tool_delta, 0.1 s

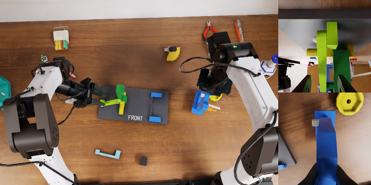R 243 748 297, 0 100 -2, 94 -1 -33, 16. L -131 825 293, 76 64 -8, 10 0 100, 32. Camera 906, 1 93 36, 100 -1 0

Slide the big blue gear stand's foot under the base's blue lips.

R486456489502502491485 L500500500500500500501
